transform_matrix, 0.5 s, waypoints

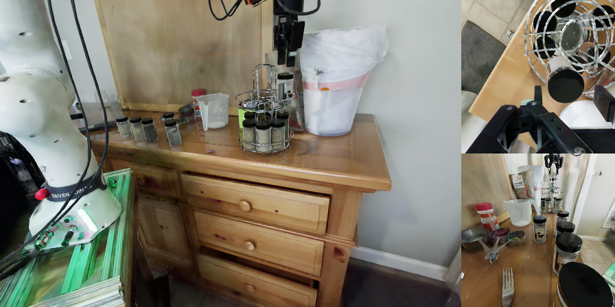R 590 0 265, -3 0 -100, 14 99 0, 59. Camera 227 -597 354, 26 85 -46, 94 -33 -9
matrix: -0.989 0.145 -0.025 0.590 0.145 0.989 0.001 0.000 0.025 -0.003 -1.000 0.265; gripper: 0.059

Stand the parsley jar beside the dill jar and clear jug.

matrix: -0.990 0.144 -0.004 0.588 0.144 0.990 0.000 0.000 0.004 -0.001 -1.000 0.232; gripper: 0.058
